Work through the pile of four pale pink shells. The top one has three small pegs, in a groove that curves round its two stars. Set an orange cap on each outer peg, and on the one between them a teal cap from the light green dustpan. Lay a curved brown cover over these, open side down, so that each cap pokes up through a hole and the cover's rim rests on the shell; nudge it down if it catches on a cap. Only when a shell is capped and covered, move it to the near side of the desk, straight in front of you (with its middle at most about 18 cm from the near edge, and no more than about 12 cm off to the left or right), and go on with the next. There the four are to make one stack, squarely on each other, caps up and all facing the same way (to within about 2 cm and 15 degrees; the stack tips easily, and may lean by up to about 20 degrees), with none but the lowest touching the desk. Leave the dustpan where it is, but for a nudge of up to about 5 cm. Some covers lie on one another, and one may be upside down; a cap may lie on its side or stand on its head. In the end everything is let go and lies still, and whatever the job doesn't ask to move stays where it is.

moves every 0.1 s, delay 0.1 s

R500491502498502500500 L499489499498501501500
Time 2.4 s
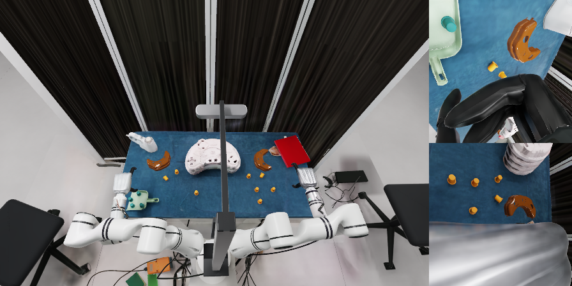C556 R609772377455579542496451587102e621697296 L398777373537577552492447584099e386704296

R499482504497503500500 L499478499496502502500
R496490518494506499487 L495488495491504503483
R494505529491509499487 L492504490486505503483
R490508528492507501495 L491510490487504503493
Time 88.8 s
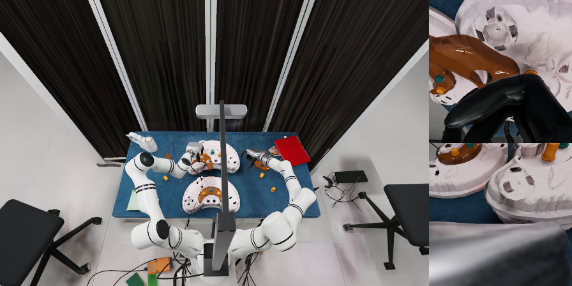C556 R552807416435571472464503593073e596737328 L487787416541591490512506599047e435692351

L515499516501494501490
L515500518500491501490
L519499519500492500490
L515499516501493500490
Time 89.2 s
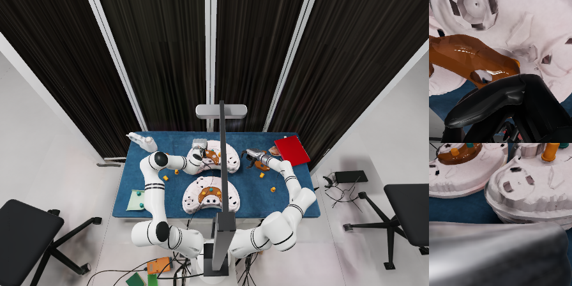C556 R552807416435571472464503593073e596737328 L493787422541591494501506600047e447695353

L512499513501494500490
L509499508500497500490
L507500507500497499490
L506501507501497499490
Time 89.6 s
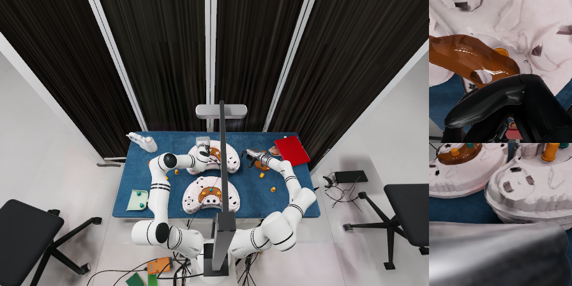C556 R552807416435571472464503593073e596737328 L496787426541591497495506600047e454697354

L507502506501497500490
L506502505
L506502505500498500490
L506503506500497500490
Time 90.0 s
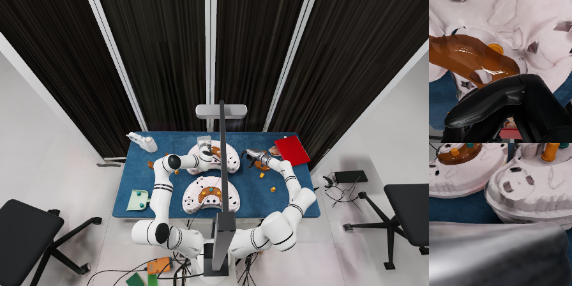C556 R552807416435571472464503593073e596737328 L498789428541591498491506599047e457699354

L505501504
L503499502
L501499501
L501499501
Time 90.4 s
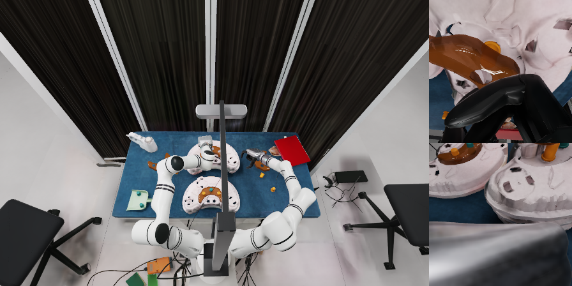C556 R552807417435571472464503593073e596737328 L499789429541591499490505599047e459701354

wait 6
L501503500502500500490
L502506500503500501490
L500510498503501502490
L500506499
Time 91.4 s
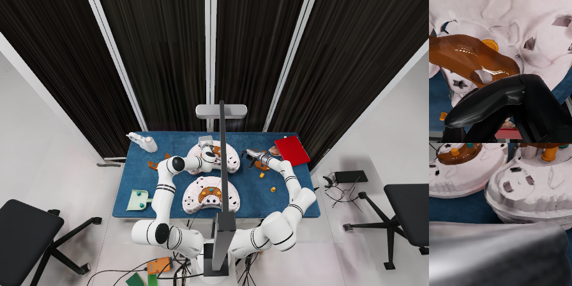C556 R552807417435571472464503593073e596737328 L500790429541591503490501599047e460703353

L498507499
L498508499
L498508500
L498504500
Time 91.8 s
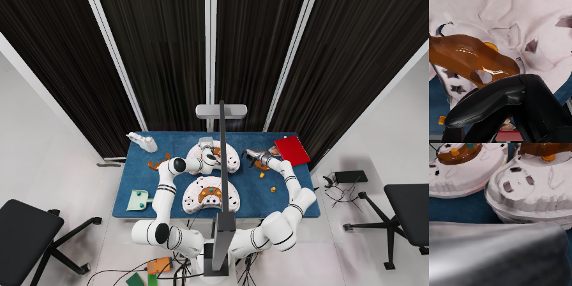C556 R552807417435571472464503593073e596737328 L500793429540591503490501600047e461704353

L498502500
L498501500
L498501500
L498501500
L498501500
L498501500
L498501500
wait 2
L498501501499500499490
L498501501
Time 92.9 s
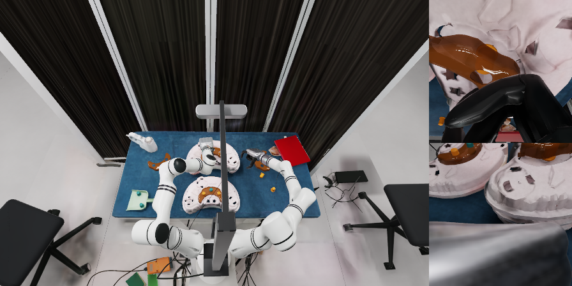C556 R552807417435571472464503593073e596737328 L500793429541591503491501600047e461705353

L498501500
L498501500
L498501500
L498501500500500500519
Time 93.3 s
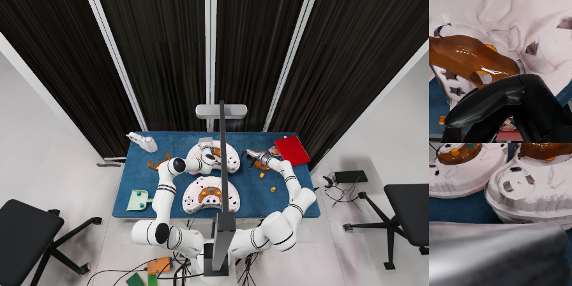C556 R552807417435571472464503593073e596737328 L500793429541591502491502600047e460705353

L498501500500500500519
L498500500500500501513
L501499500500500500505
L501495500500500500506
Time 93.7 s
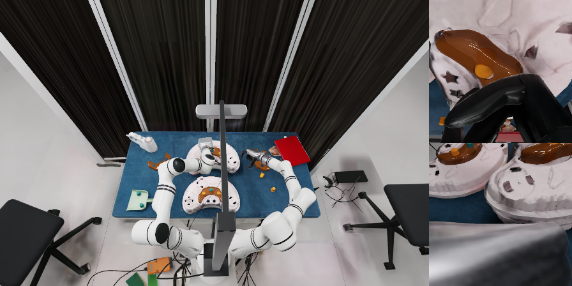C556 R552807417435571472464503593073e596737328 L499793429541591502491502600053e460704353

L501491501500500500506
L501488501500500500506
L501488500500500500506
L501492500501500500505
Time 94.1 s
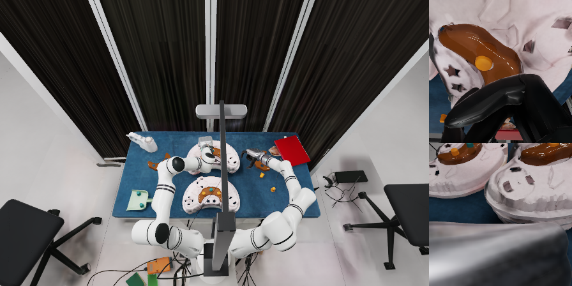C556 R552807417435571472464503593073e596737328 L499790429541591502490502600055e460703353

L502497500
hold
hold
hold
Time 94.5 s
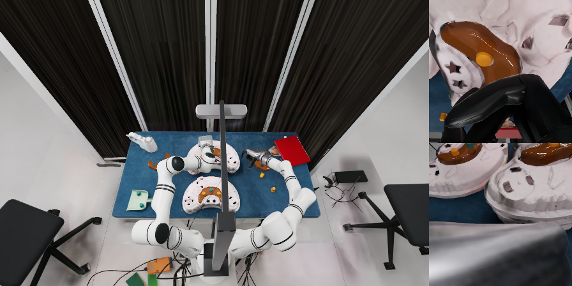C556 R552807417435571472464503593074e596737328 L499789430541591503490501600056e460702353

L499500499500498500494
L497501499501495500494
L494502498502490500477
L492503498503486500479
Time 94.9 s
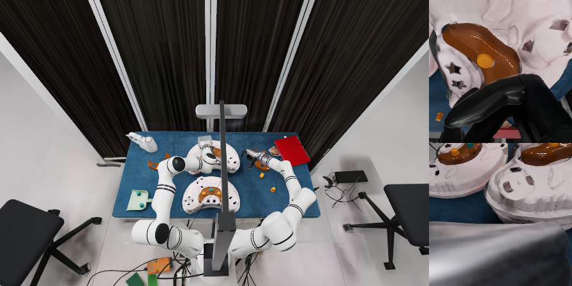C556 R552807417435571472464503593074e596737328 L498789429541591506485500599050e461702353

L493504498503488500481
L495505498502491500489
L497507499501495500500
L499509500
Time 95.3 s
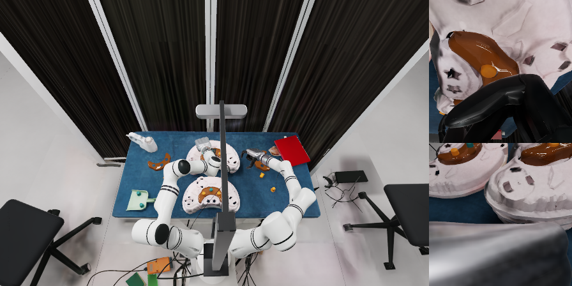C556 R552807417435571472464503593074e596737328 L495791429539591516469496595023e466706352

L500507499
L499505499
L499504499
L499504499
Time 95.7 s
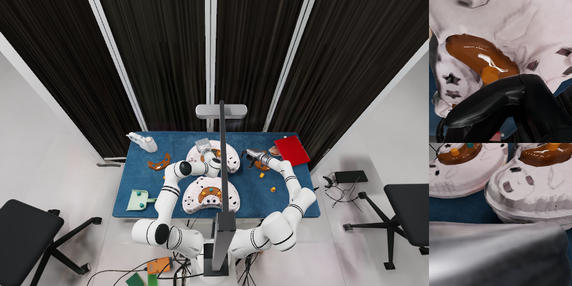C556 R552807417435571472464503593074e596737328 L496793428539591516469496595023e467708352

L499504499
L499503499
L499504499
L499504499
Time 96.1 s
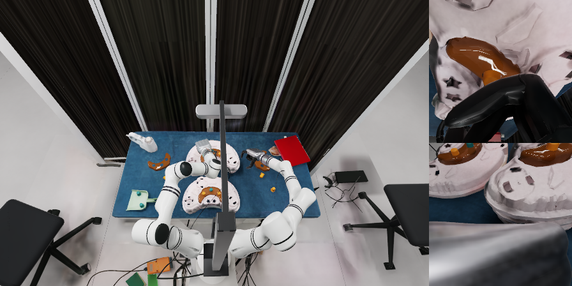C556 R552807417435571472464503593074e596737328 L496795428539591516469496595023e467709352

L499496501
L498486503
L499481503
L500481503
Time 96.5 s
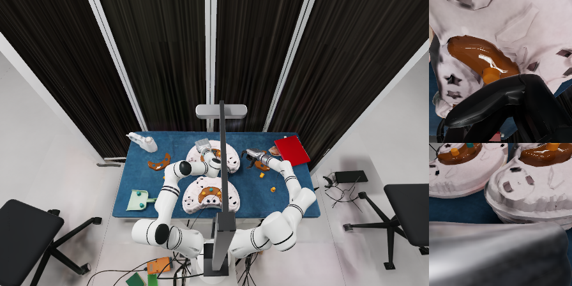C556 R552807417435571472464503593074e596737328 L495791428539591516469496595023e465706352

L492487498500503498505
L484492494499506497505
L470499489498509496516
L466502487498511494515
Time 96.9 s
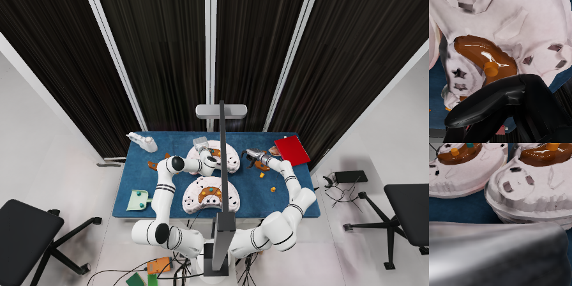C556 R552807417435571472464503593074e596737328 L491787427545588513477498597026e454700353

L463505486498510495509
L465506486498510495518
L465508485498511494517
L464510485498511494511
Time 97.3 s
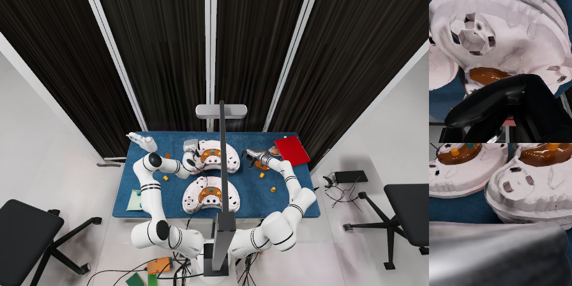C556 R552807417435571472464503593074e596737328 L479789422553585505491500600041e435697352

L464513485497510495518
L466514486497510494517
L466515487498510494510
L466516488499509495517
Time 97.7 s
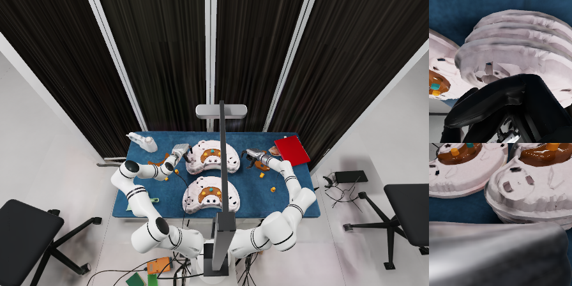C556 R552807417435571472464503593074e596737328 L465794416560580491510503599057e413703342

L471515490499508495517
L477513491498506495510
L482510494498504496505
L486508496499504496505
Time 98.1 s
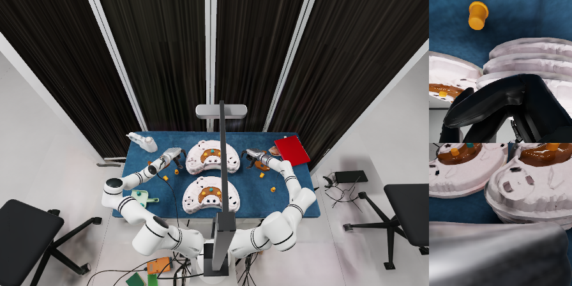C556 R552807417435571472464503593074e596737328 L455799412563576484520504598069e402716330

L492508497500503497506
L496509498499500498506
L499508499499501499505
L498507500
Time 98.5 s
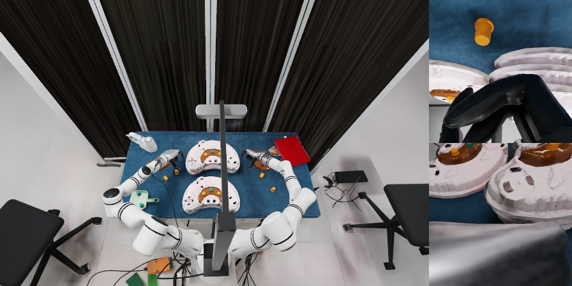C556 R552807417435571472464503593074e596737328 L453803411564575481524504597071e401725325

L497507500500501498500
L498508499
L498507499
L499503499
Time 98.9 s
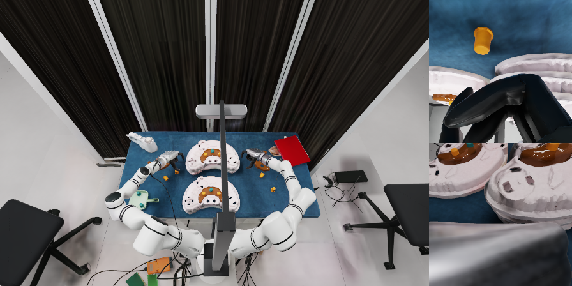C556 R552807417435571472464503593074e596737328 L452805411565573480525504597071e402729323

hold
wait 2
R495501500 L504501501
R490502500 L509502502
R488501499 L512501500
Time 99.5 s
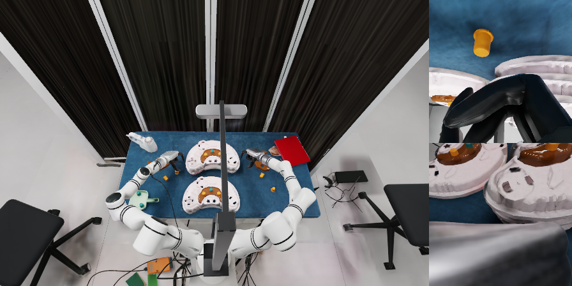C556 R550807417435571473464503593074e596737328 L453806412565574481525504597071e402730323

R490500499 L511501499499501500500
R490499498499498500500 L510500498499502499500
R487497495499497502500 L513498496499503498500
R482496493499496503500 L518498493498503496500
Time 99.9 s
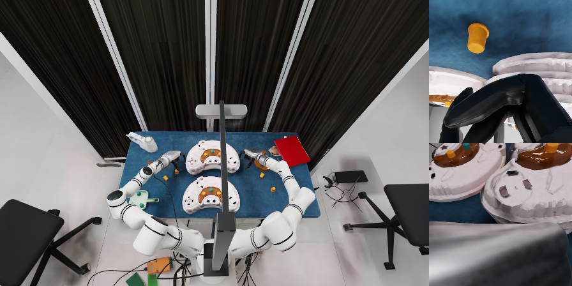C556 R549807417436571472464504593074e596736328 L455806412564574480525504597071e403729325

R477495491498495504500 L522497491498504496500
R478488490498495504500 L521490491498504496500
R480481489498496503500 L520483491498504496500
R481473483499497503500 L519475486498504496500
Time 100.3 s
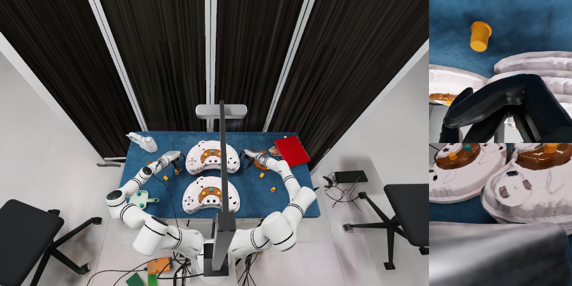C556 R548805416435570472465505594074e599733327 L455804411565573480525505597072e401726324

R483470475499497502500 L519471479498504496500
R484480464499496501500 L517479468498505497500
R484490457499496501500 L516490460498505497500
R484496461498496502500 L516496464497504497500
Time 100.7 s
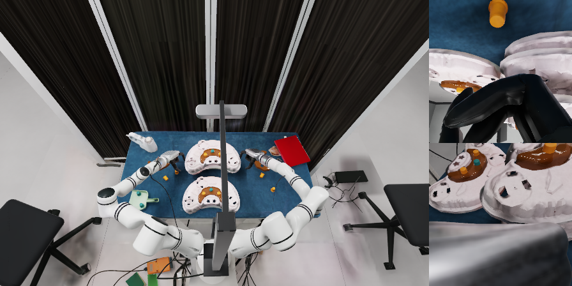C556 R548797406435571473466505594074e608724323 L455797402565573478527505596072e396717321

R484496463499496502500 L516496464498504497500
R484496459499497502500 L515495461498503496500
R485497462498497502500 L515497464498503496500
R485497462498498502500 L516497465498504497500
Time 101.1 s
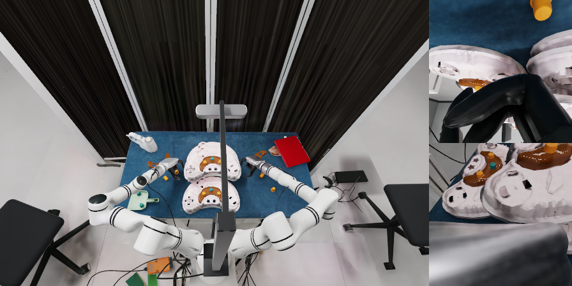C556 R548797394436572473466505594074e614717317 L454797390565573477527506596072e391714313

R485496459498498502500 L515496461499504497500
R485497462498497502500 L515497463498504497500
R485497462498497503500 L515496464498503496500
R485496458498498503500 L514496462499503496500
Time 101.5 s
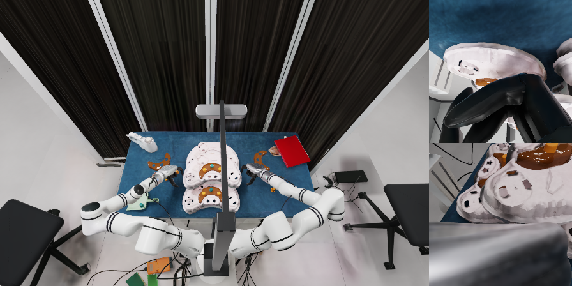C556 R548797382436572473466506594074e617710313 L454797379565573476528506596072e388713304

R485496461498498502500 L514496464498503496500
R486496462499498502500 L515495465498503496500e497499478
R486496459499497503500 L514495462499504497500
R485496462498497503500 L514496465498504497500
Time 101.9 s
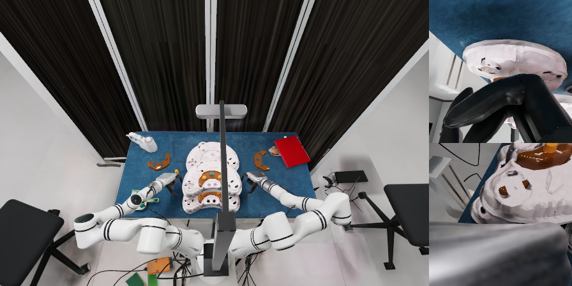C556 R547797368436572473467506594074e619708308 L453797366564572476529507596072e387714293

R485501466498497502500 L514501468498503496500
R486505467499498503500 L515505470499503496500
R486505473499498503500 L516505475498503495500
R486506482499497503500e500511494 L516506484498503496500
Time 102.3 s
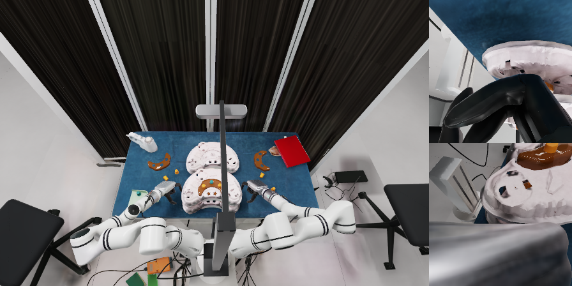C556 R547799359436572473467507594074e620709302 L453799357564572475530507595072e388717283

R485507487499497503500 L515509488499502496500
R485509487499497503500 L516509488498502496500
R486507489499497503500 L516506489498503496500
R486503491499497503500 L516502491499503496500e505511494
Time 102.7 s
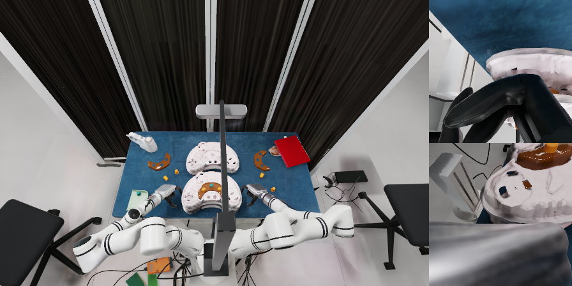C556 R547804357436572473468507594074e620714299 L453804355564572475529507595072e390722278

R486502491499497503500 L516502491498503496500
R486502492499497503500 L516503492498503496500
R486503492499497502500 L516504492499503496500
R485504492499497502500 L516504492499503496500
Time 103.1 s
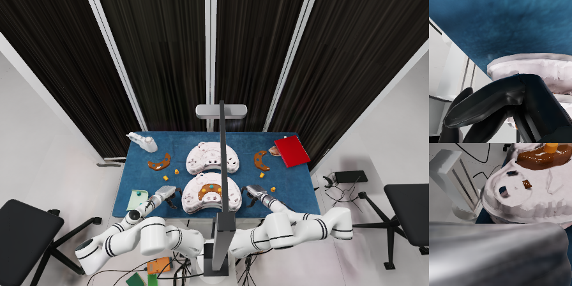C556 R547806356436572473468507594074e620716298 L453807354565572475529507595072e391725276

R485503492498497503500 L517502493498503496500
R486500493499497503500 L517499493498503496500
R486497493499497503500 L517498493498503496500e502505499
R485496493499497503500 L516497493498503496500
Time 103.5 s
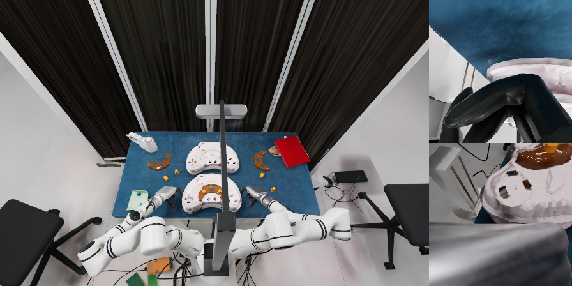C556 R547808356436572473468507594074e620718298 L453808354565572475529507595072e392727275

R485496494499497503500 L516496493499504496500
R485496493499497503500 L516496493499503496500
R485496493499497503500 L516497493498503496500e499500503
R485496494499497503500 L516497493498503496500
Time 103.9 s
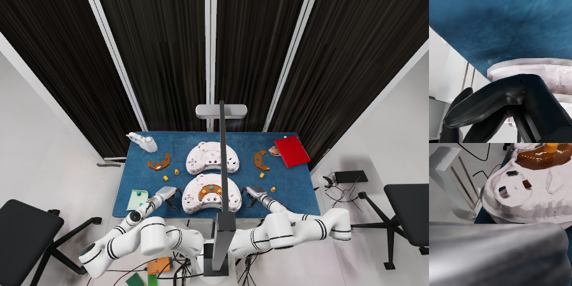C556 R547808356436572473468507595074e620718298 L453808354565572475530507595072e393728274

R485496494499497503500 L516496493498502496500
R485496493499497503500 L516497493498502496500
R486496493499497503500 L517496493499503496500
R486496493499497503500 L517496494499503496500
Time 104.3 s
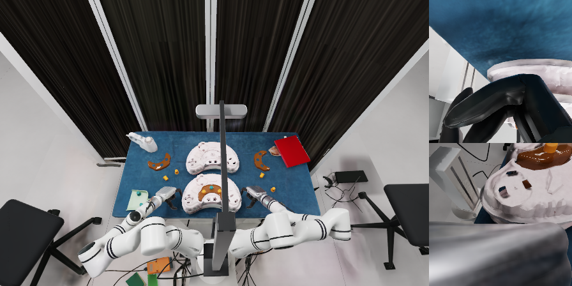C556 R547808356436572473468507595074e620718298 L453809354565572475529507595072e393728275

R486496494499496503500 L516496493498503496500
R486496493499496503500 L516496493498503496500
R486496493499497502500 L516496493498503496500
R486496493499497502500 L517496493498503496500
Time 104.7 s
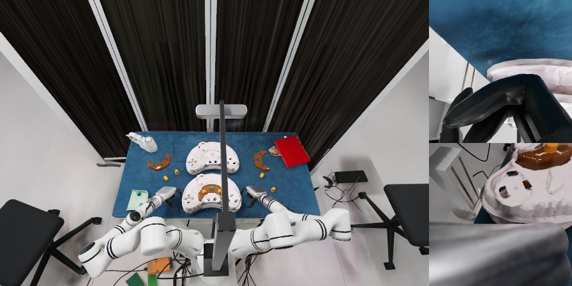C556 R547809356436572473468507594074e620718298 L453808354565572475529507595072e393728274

R485495494499497503500 L516496493499503496500
R485495494499497503500 L516496493499503496500
R485495494499497503500 L516496493498503496500
R486495493499497503500 L517496493498503496500
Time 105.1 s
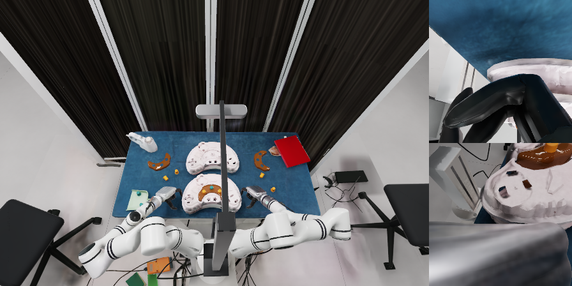C556 R547809356436572473468508594074e620718298 L453808354565572475529507595072e393728274

R486495493500497503500 L517497493498503496500
R486495493500497503500 L517496493498503496500
R485495494499497503500 L516496494499503496500
R485495494499497503500 L516496494499503496500
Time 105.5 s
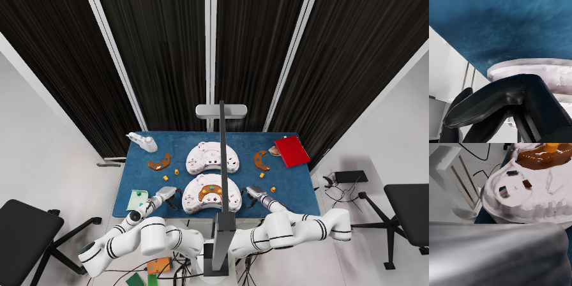C556 R547809356436572473468507594074e620718298 L453808354564572475530507595072e393728275

R485495494499497503500 L516496493498502496500
R485495494499497503500 L516496493498503496500
R485495494499497503500 L516496493499503496500
R485495493499497503500 L516496493499503496500
